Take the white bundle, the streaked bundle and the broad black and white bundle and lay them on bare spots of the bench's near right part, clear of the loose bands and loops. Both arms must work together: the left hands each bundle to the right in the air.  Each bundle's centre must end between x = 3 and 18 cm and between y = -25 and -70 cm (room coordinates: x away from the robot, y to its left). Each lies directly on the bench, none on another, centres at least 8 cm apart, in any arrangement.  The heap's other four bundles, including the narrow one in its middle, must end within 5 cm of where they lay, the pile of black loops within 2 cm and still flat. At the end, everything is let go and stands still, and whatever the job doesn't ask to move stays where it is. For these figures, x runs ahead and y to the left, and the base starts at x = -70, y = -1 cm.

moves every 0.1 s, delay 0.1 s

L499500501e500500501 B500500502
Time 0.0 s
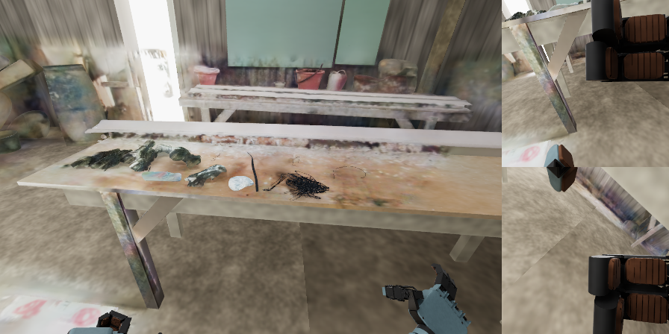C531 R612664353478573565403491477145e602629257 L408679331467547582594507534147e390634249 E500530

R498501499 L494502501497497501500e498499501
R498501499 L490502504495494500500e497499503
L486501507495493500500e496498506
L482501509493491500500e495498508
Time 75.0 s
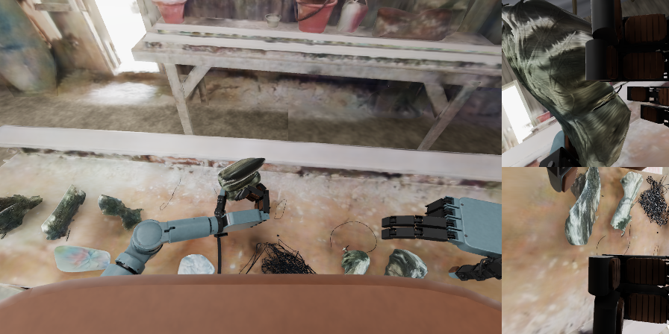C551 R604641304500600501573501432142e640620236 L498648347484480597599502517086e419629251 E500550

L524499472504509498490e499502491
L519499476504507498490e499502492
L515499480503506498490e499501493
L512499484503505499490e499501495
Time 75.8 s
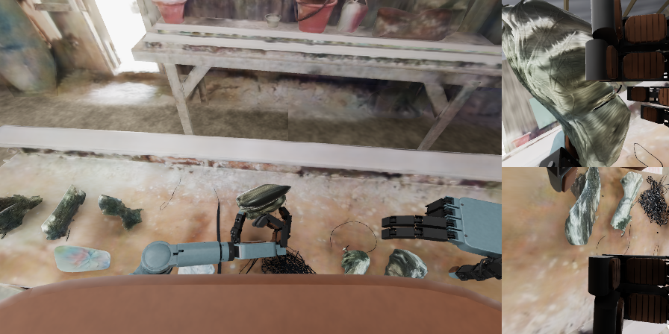C551 R604641304500600501573501432143e640620236 L509647333497473596600497502086e418629247 E500550

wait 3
R497500503501499500500e499501502
R488499510503497500500e497502509
R476498518506494499500e494504518
R463495526509491498500e490505528
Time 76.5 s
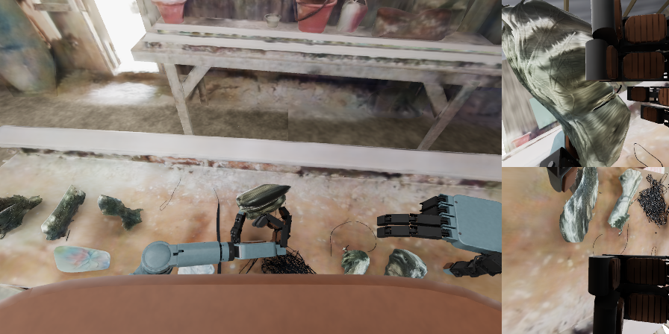C551 R599641308500600506577503436143e638620241 L509647333497473596600497502086e418629247 E500550

R452491532512488498500e487503537
R444487535515486497500e485500543
R437482536518485495500e482497548
R431477534520483494500e479492552
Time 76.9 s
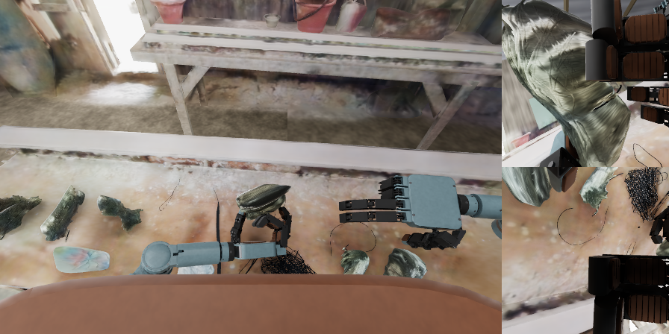C551 R575635324503596528589511455143e632620259 L509647333497473596600497502086e418629247 E500550

R429474530521482493500e478485554
R429472526523482492500e476480553
R431471520524482491500e475475550
R436472514524483490500e475471546
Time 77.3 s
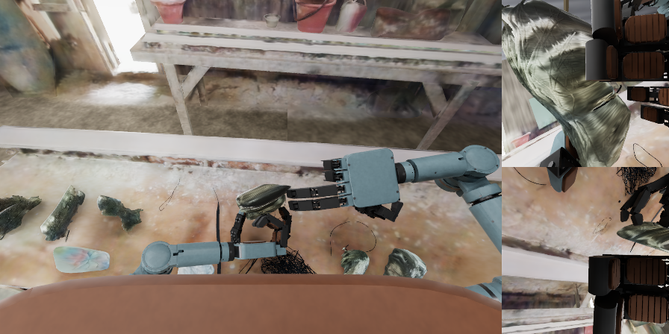C551 R544623335501580561598510485143e622612280 L509647333497473596600497502086e418629247 E500550

R442475510523484490500e475469540
R449479506522486490500e477469534
R458483503520488491500e480471526 L501500500500501500460
R467487502516490493506e483475520 L501500500500501500460
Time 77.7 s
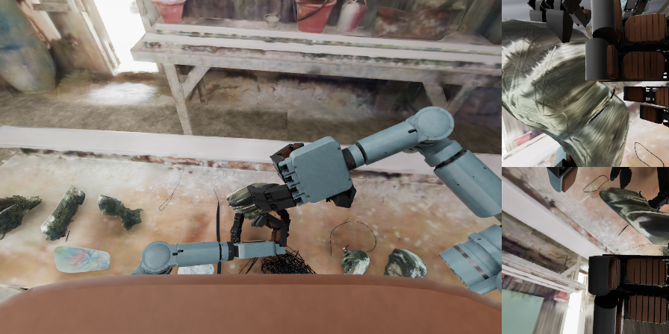C551 R522615338496555583600496507135e613600295 L509648333497473596600497502094e417630247 E500550

R477490501512493495506e487481514 L500500500500500500460
R488495500507496497505e492490507 L500500499500500500460
R495498500502498499505e496496503 L500500499500500500460
R499500500500500500505 L500500500500500500460
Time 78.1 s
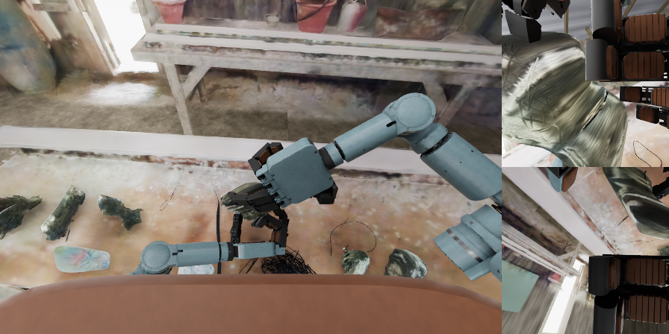C551 R515612338492546589598490514137e608594300 L508648333497473596600497502097e417630247 E500550

R500500501500500500505
R500500500501500500505
R500501500500500500505
R500500500500500500505
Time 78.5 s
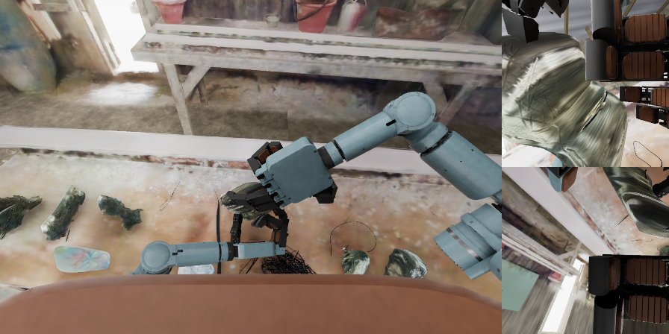C551 R515612339492545589599490514138e608594300 L508648333497474596600497502097e417630247 E500550

R500500500500500500505
hold
R500501500500500500505
hold
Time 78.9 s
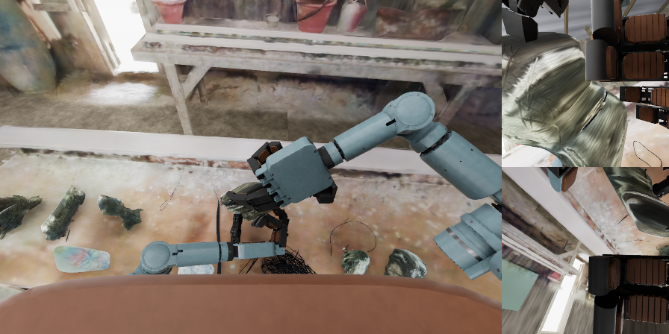C551 R515612339492545589599490514138e609594300 L509648333497474596600497502097e417630247 E500550

R505500500
R510500500500500500505
R512500500
R513500500
R510501500
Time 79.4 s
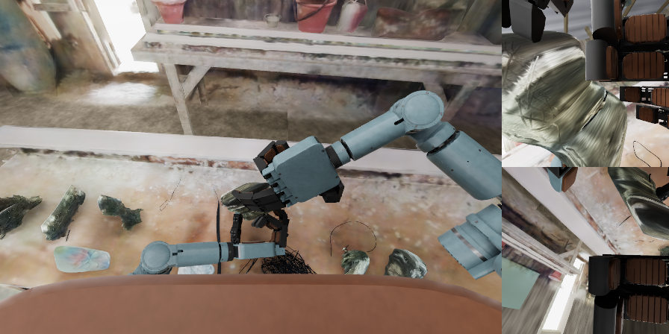C551 R519611339492544589598490514142e611594299 L509648333497473596600498502096e417630247 E500550

R510500499e501508496
R511499499e501508496
R509500499
R509500498
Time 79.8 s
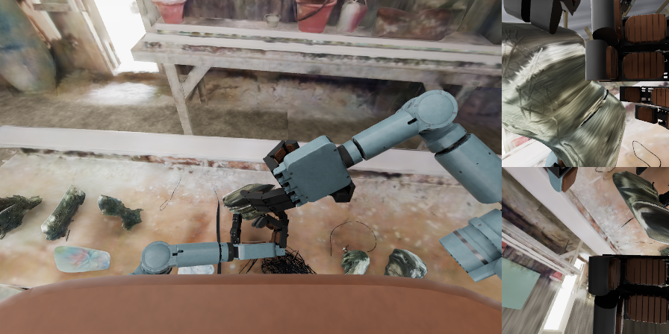C551 R524611338492544589598490514143e613596298 L509648333498473596600498502095e417630247 E500550

R509499498
R508500499
R507500499
R507500499e499506497
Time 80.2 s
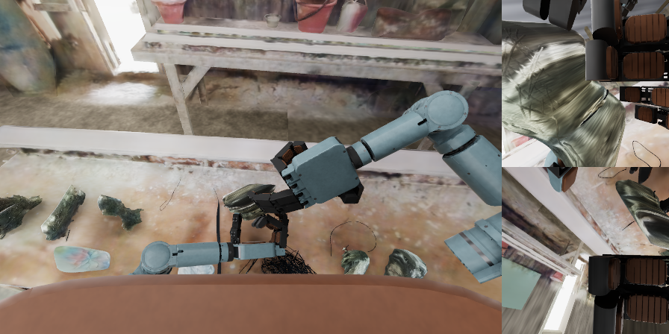C551 R527610338492544589598490514143e615597297 L509648333498473596600498502095e417630247 E500550

R506500499e498506497
R504499498
R505499499
R505500500
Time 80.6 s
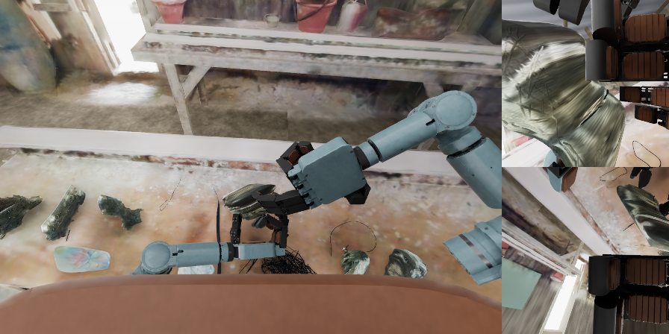C551 R530610337492544589598490514143e616598296 L509648333498473596600498502095e417630247 E500550

R504500499
R503500499
R503500500 L500501500500500500460
R503501500e496505498 L500501500500500500460
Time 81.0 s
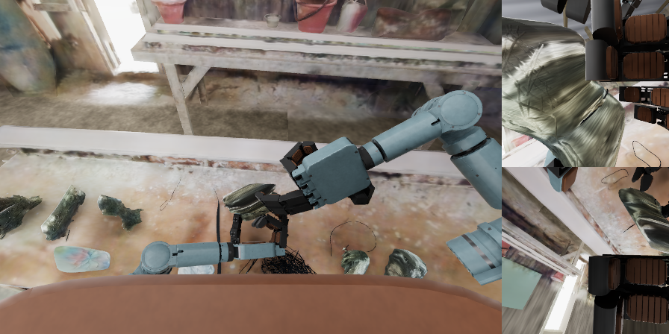C551 R531610337492544589598490514143e617598295 L509648333498473596600498502090e417630247 E500550

R503501499e495506498 L500500500500500500460
R501500499
R502500500
R502500499
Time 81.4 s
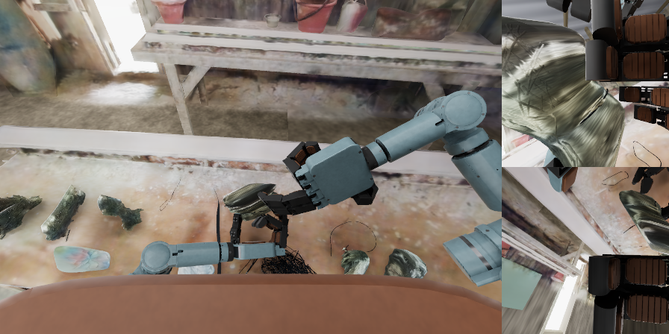C551 R532610337492545589598490514143e616599295 L509648333498473596600498502090e417630247 E500550

R502500499
R503500500
R503500500
R502501499
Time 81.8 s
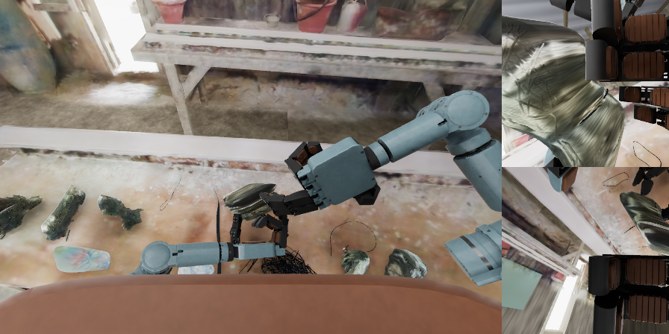C551 R533609337492544589598490514143e616600295 L509648333498473596600498502089e417630247 E500550

R502501499e496504499
R502500500e495504499
R501499500
R502500500
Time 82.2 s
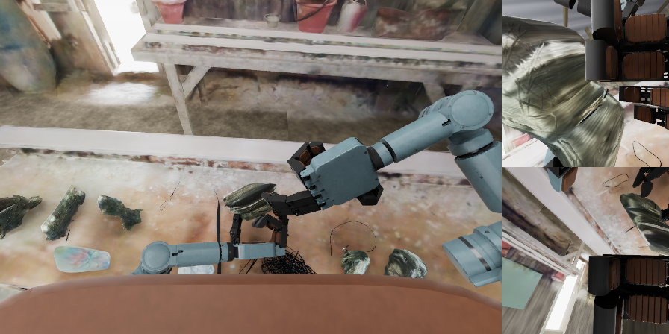C551 R534609336492544589598490514143e616601294 L509648333498473596600498502089e417630247 E500550

hold
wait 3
R495503498
R489506496
R488506495
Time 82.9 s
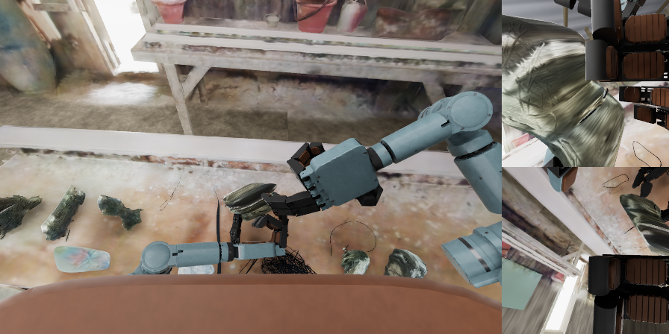C551 R533610336492545589599490514142e615601294 L509648333497473596600498502089e417630247 E500550

R489506495
R488507496
R489509496
R491510496
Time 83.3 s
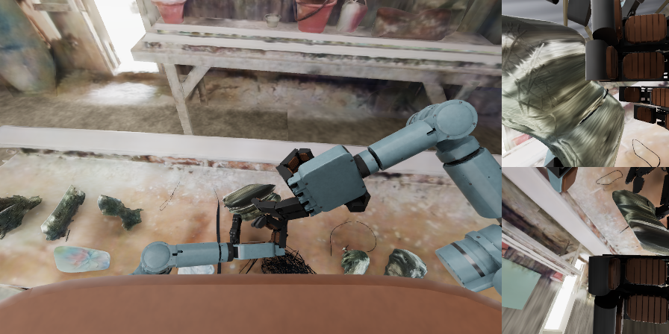C551 R528612334491544589599491514137e613603293 L508649333497474597600498503090e417630247 E500550

R491510497500500500505
R491511497500500499506
R493510497500500499507 L501499500501500500460
R492514501500500498508e490507497 L501500499501500500460
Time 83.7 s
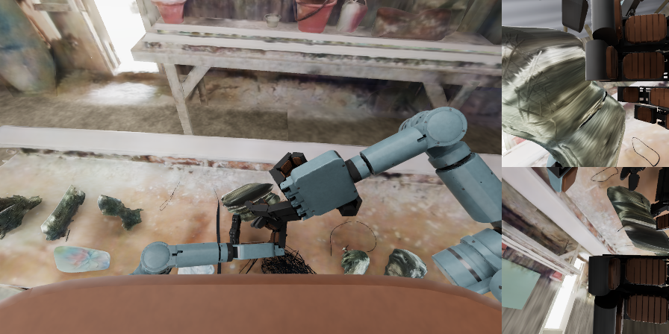C551 R524615333491543590599491514131e611604293 L508650333497475597600499503093e417630247 E500550

R495510505499500499510e490504499 L502499499501501500460
R496502510499500500513 L501498500500501500460
R498495512500500500514 L501498500500500500460
R499494511500500500515 L501498500501500500460
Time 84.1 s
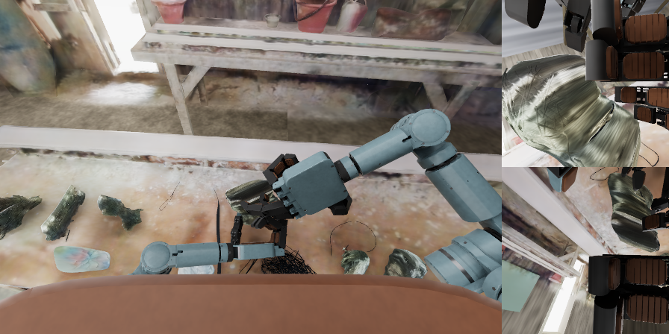C551 R523617337492545589599490514127e608604293 L508649333497474597600498502088e417630247 E500550

R500496509500500500514 L501500500500500500460
R500497508500500500513 L500500500500500500460
R500498507500500500511
R500498506500500500509
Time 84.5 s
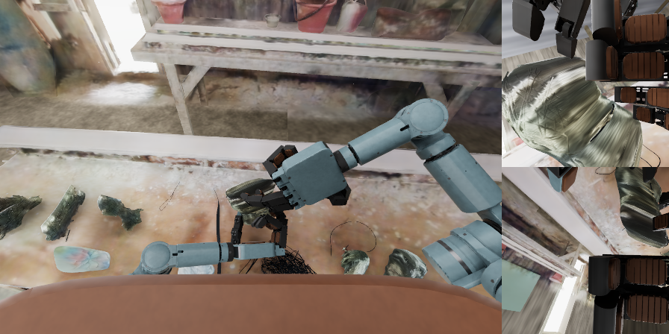C551 R523615341492545589599490513133e607602296 L508648333497474596600498502088e417630247 E500550

R500498505500500500508
R500498505500500500507
R500499504500500500506
R500499504500500500505
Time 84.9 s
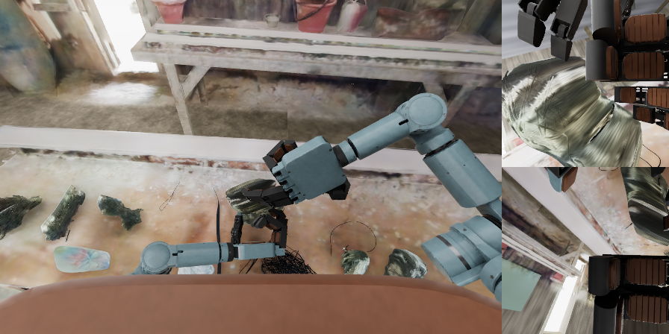C551 R523614343493545589599490513138e606600297 L508648333497473596600498502087e417630247 E500550

R500499504500500500505
R500499503
R500500502e494502500
R500500503e494502500 L500501500500500500460
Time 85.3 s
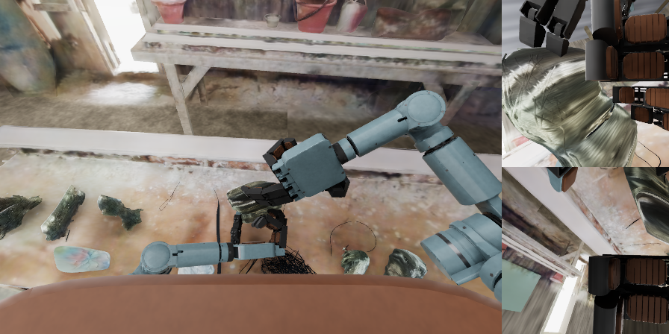C551 R523614344493545589599490514141e605600297 L509648333498473596600498502084e417630247 E500550

R499499502 L500501500500500500460
R500500502 L500501500500500500460
R500500502
R500500502
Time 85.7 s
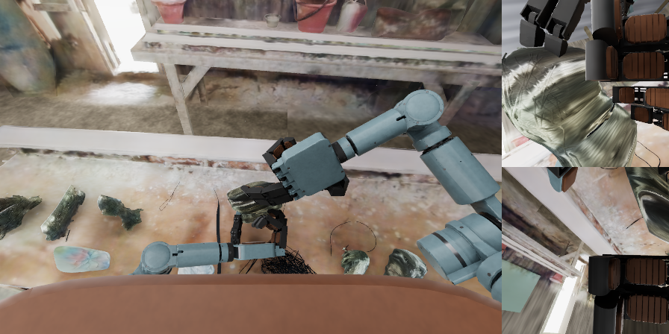C551 R523614345493545589599490513142e604600297 L509648333498473596600498502084e417630247 E500550

R500500503
R500500503
R500500502
R500500502
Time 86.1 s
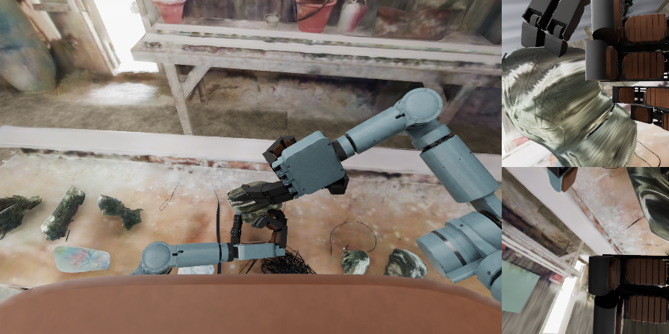C551 R523614346492546589598490514143e604599298 L509648333498473596600498502084e417630247 E500550

R500500502
R500500502
R500499502
hold
